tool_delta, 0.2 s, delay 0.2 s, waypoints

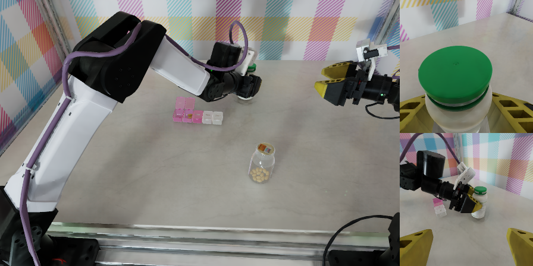R 297 327 532, -85 8 52, 52 7 85, 77. L 140 413 667, 57 39 72, 79 -3 -61, 49. Camera 479, -1 69 72, 100 1 0

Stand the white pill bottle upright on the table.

R512502497498501494501 L499507509494505506494
